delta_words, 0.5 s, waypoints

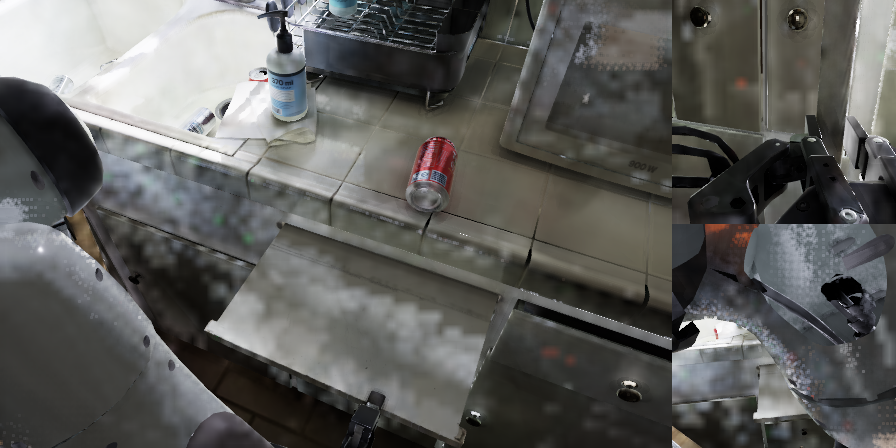R 52 696 268, 38 27 88, 11 -96 24, 24. Camera 585, 0 75 66, 100 0 0

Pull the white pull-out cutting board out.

R left 1 near 2 tipaway 0 open 40
